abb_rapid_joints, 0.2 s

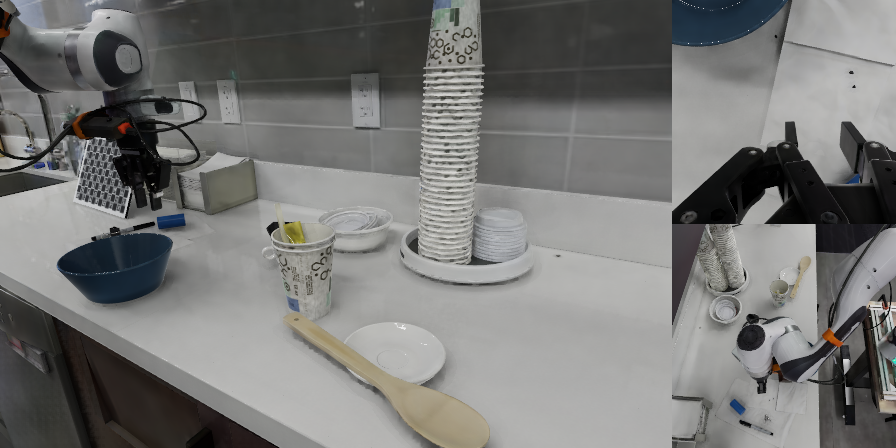R joints -1 27 27 -101 -13 124 23, 599 256 101, -1 2 -100, -16 99 2, 38. Camera 133 -573 341, 75 58 -33, 59 -80 -6
MoveAbsJ [-1.4,26.7,27.4,-101.3,-13.2,124.2,23.1], vmax, fine, tool0;
g_MoveTo 37.5;

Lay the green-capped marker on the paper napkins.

MoveAbsJ [-4.1,10.0,25.9,-120.8,-5.9,129.6,39.9], vmax, fine, tool0;
g_MoveTo 37.4;
